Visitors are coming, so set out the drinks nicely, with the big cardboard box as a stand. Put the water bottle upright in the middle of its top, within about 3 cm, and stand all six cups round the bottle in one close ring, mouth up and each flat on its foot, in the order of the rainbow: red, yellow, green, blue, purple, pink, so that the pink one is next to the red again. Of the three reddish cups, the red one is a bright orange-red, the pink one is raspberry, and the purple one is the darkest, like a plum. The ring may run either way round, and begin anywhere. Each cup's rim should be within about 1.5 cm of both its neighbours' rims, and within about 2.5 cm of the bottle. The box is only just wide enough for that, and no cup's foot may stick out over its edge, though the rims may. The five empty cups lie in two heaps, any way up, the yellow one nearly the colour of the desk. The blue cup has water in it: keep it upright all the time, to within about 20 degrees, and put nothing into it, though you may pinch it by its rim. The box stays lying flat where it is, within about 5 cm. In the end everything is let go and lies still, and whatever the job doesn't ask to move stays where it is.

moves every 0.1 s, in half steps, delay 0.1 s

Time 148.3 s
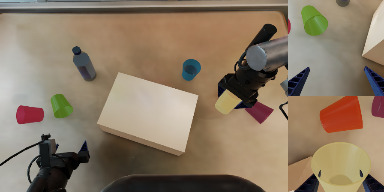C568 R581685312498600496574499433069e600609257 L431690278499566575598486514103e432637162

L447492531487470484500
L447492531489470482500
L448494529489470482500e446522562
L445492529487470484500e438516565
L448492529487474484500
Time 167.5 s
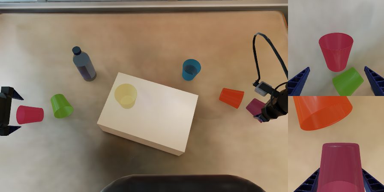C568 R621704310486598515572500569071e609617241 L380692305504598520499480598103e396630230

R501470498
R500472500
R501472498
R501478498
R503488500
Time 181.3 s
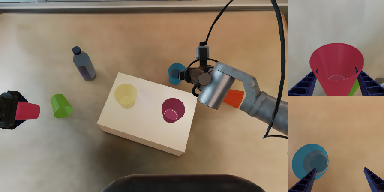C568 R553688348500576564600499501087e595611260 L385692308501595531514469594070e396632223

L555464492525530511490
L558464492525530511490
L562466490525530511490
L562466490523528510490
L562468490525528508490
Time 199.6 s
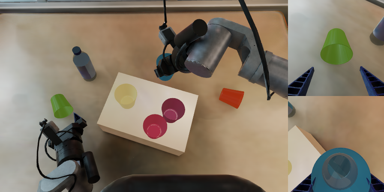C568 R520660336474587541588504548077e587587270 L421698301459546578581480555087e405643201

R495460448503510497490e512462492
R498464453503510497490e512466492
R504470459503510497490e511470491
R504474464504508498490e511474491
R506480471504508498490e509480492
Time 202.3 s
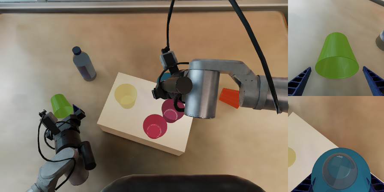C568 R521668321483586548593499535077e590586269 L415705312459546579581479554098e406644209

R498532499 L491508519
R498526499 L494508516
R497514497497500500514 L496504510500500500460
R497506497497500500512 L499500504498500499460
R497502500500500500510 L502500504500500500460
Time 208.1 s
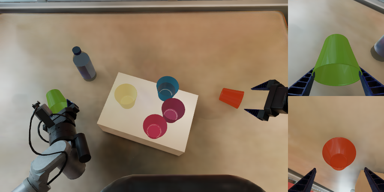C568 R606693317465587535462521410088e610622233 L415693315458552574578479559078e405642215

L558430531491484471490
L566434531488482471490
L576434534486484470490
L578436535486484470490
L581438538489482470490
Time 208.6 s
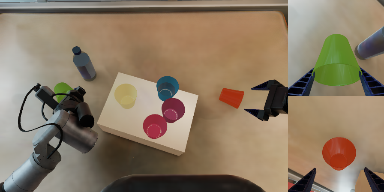C568 R606693317465587535462521410088e610622233 L433678321464572559559469574078e413640235

L579442537486482470490
L582444537485482471490
L582444537485482471490
L561446534487486481490
L559456530490488481490
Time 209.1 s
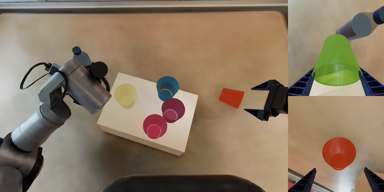C568 R606693317465587535462521410088e610622233 L452666328475586544540468586078e421627258

L553468522490488484490
L554468520490488484490e531452540
L560468520490488481490
L544476517492490485490
L545478512490490484490
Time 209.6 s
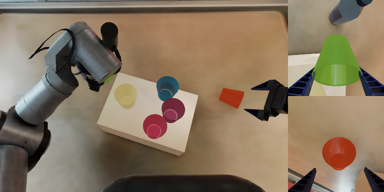C568 R606693317465587535462521410089e610622233 L466658333487594533524471593078e430613269

L555476513489486480490e527452526
L565474517490486478490e527446526
L558476518490486481490
L566484509487486478490
L569486506487484475490
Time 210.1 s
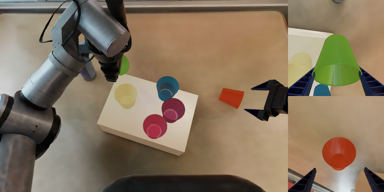C568 R606693317465587535461521410089e610622233 L481654336501597522509478597078e437606273

L568494498485484474490e526474509
L569500491484484473490e516480506
L532500496492490488490
L527508487493492486490
L537512479492488482490
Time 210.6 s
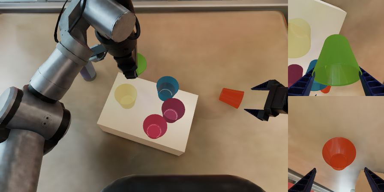C568 R606693317465587535461521410089e610622233 L495654333519597512492489599078e442603275

L537516476490490484490
L523506486495496490490e487498500
L513510491495496490490e480496499
L507514492497494492490
L510516488495494493490
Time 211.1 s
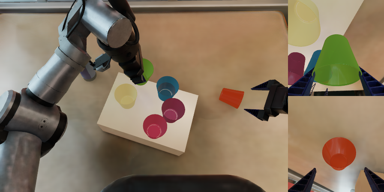C568 R606693317465587535461521410089e610622233 L500657330527596509486495599078e440606274

L509512489495496493490
L509508492497498492490
L509508492498498493490
L508506494497496495490e487498500
L508506494497496495490e487496500
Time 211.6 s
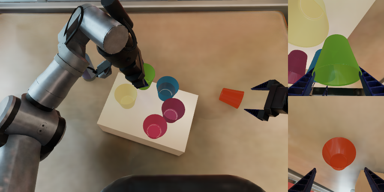C568 R606693317465587535461521410089e610622233 L502659327533594506482500598078e438609273

L503506497
L505504497
L504502498
hold
hold
R496510505500500500515 L503508500
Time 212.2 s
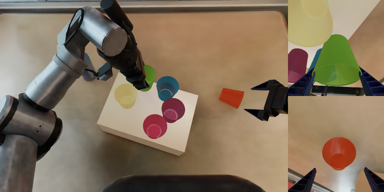C568 R606693317465587535461521410089e609623234 L502660327533594506482500598078e436609273

R492522509500502500515 L503514500
R491526513500500500508 L501516498
R491524513 L500516500498500499490
R491522513 L500516500
R492524512 L500516500
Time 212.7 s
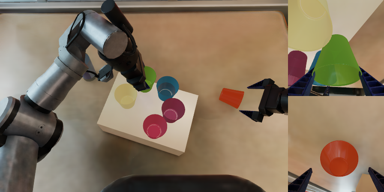C568 R603699320464587535461520410103e606624237 L502663327534594506482500598078e437610272

R492524512 L501516498
R491524513503502500500 L501516498
R494516510 L501512498
R493516508500500500494 L502512501
R492520512501500498494 L500514500
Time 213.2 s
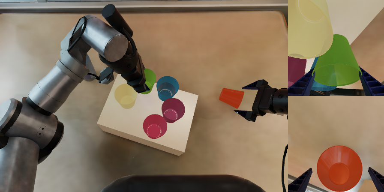C568 R601706322465586536460521411099e603626241 L502667327534594506482500598078e437612271

R490524512 L501516498
R495516509 L501512498
R498504506498500499460 L500506500500500500514
R500500503498500499460 L500502500500500500512
R502500501500498500460 L502502501500500500509
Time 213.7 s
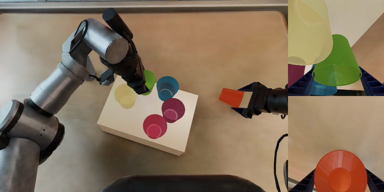C568 R600708323465587535460521411078e601626244 L502669327534594506482500598088e437613271

R502500501500498500460
R500498503500500500460
R499498502500500500460
R500490500 L498488499
R501482498 L496476499
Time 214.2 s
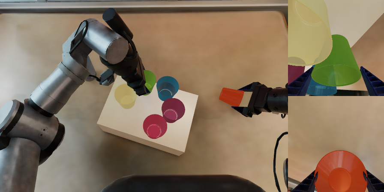C568 R599708323464587535460520410078e601625244 L502669327534594506482501598088e437612271

R504476501 L494468500
R504474501 L496468502
R504474501 L496468499
R504474501 L496468499
R504474501 L494468500
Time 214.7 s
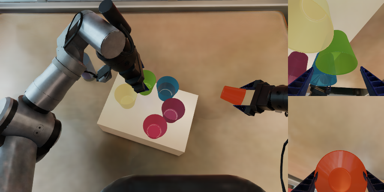C568 R599702323465587535461520410078e604625241 L501661327534594506482501598088e435609272

R504474501 L494468500
R503482500 L497478500
R502486501 L500484500e489482504
R503486500 L498486499e487482502
R504490501 L496490502
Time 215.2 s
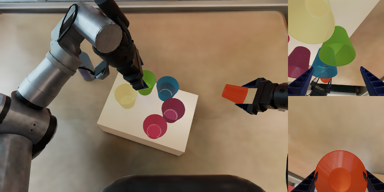C568 R599697323465587535461520410078e605624239 L500656327534594506482501598088e434606273

R504496501
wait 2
R502498501
R503498503
R502498501
hold
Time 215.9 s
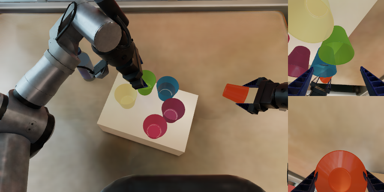C568 R600697324465587535461520410078e605624239 L500655326534594506482500598088e433605273

hold
hold
hold
L491500511506502502500e493498499
L464496535524510512500e476488498
L430488566546522526500e454474495
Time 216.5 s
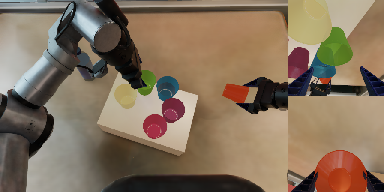C568 R600697324465587535461520410078e605624239 L496655330530595512485492599088e430603272

L402476582563536541500e437462490
L387468585569548552500e423454481
L383462571568560562500e416446472
L386462547560566568500e414442462
L398468517550568570500e417442452
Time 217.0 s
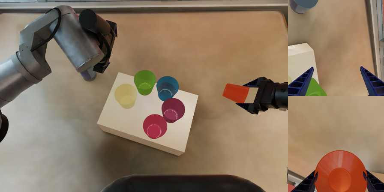C568 R600697323465587535461520410078e605624239 L464645351502577564554446564088e410590265

L413482494539566568500e424446447
L431498470526560562500e436452445
L449508458515552550500e449460448
L466510460508540536500e463470457
L484508473504522520500e480484475
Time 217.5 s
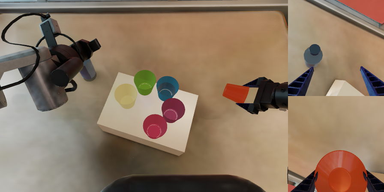C568 R600697323465587535461520410078e605624239 L448644344502564577594472520088e396580255

L498504487502508507500e492494491
hold
hold
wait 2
L496510507500504503500e498504499
L483538520502514510500e497514500
